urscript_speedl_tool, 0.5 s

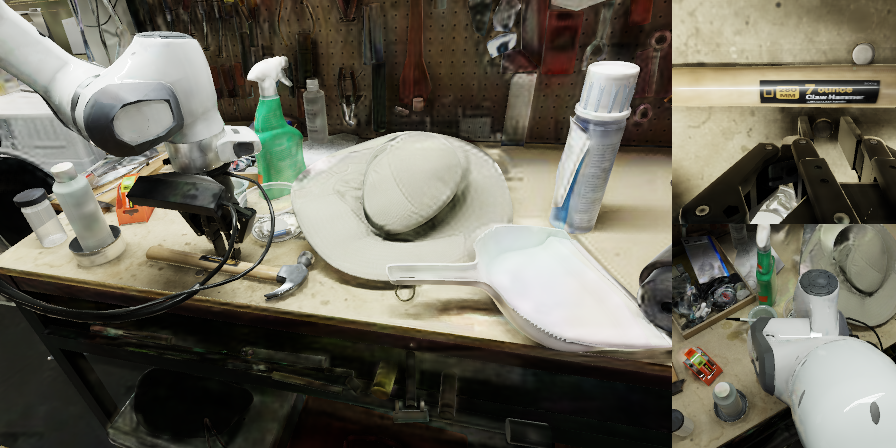R -220 424 570, 1 100 1, -94 0 34, 27. Camera 437, -5 56 83, 100 8 0

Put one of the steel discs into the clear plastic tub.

speedl(in_tool([-0.001, 0.000, 0.001, 0.00, 0.02, 0.00]), a=5)
rq_move(255)
